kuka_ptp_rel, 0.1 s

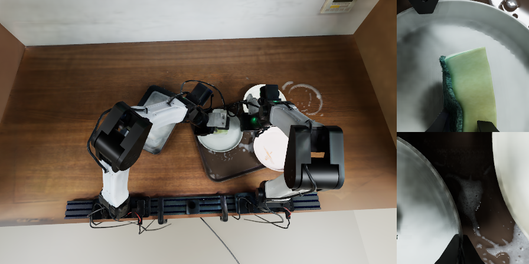R joints -3 92 45 -32 -20 -4, 292 -206 30, 20 33 -92, 10 -94 -31, 3. L joints -41 117 73 -25 30 55, 276 -97 34, -10 -58 -81, -99 17 0, 18. Camera -44 -24 843, 36 -1 -93, -4 -100 -1

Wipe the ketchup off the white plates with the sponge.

R: GRIP(0.0)
L: PTP_REL {A1 0.26, A2 -1.23, A3 1.35, A4 -2.93, A5 0.07, A6 0.16}
L: GRIP(11.4)
